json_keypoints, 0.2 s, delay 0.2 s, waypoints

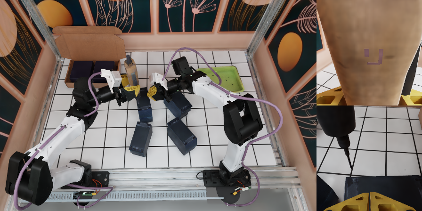R 318 23 181, -10 89 -44, 99 11 0, 0. L 289 73 308, 39 -92 2, -92 -39 1, 36. Camera -166 -7 939, 49 -1 -87, -2 -100 0
{"right": {"points": [329.7, -84.5, 232.9, 307.8, 21.8, 180.6, 327.7, 24.0, 180.6]}, "left": {"points": [242.3, 183.3, 305.9, 263.6, 61.9, 308.3, 315.3, 84.0, 307.8]}}

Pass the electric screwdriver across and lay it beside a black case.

{"right": {"points": [247.5, -110.4, 309.8, 245.5, 14.2, 291.1, 319.5, -8.4, 292.1]}, "left": {"points": [270.1, 183.5, 309.1, 283.6, 63.9, 308.9, 303.2, 67.8, 308.0]}}
